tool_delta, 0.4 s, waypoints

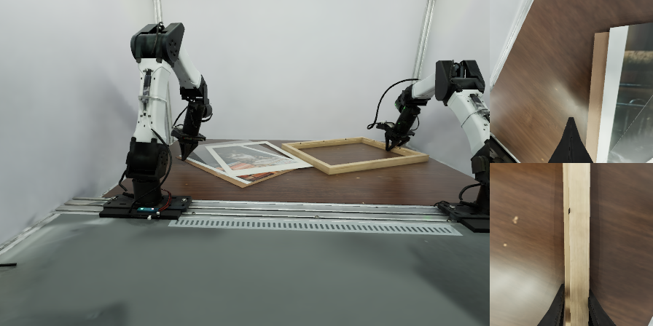R 630 289 1084, -11 94 33, 95 0 32, 26. L -218 269 895, -29 96 -3, 73 24 64, 0. Camera 303, 0 31 95, 100 0 0

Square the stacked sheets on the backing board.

R500500500500500500486 L498503506500500501500
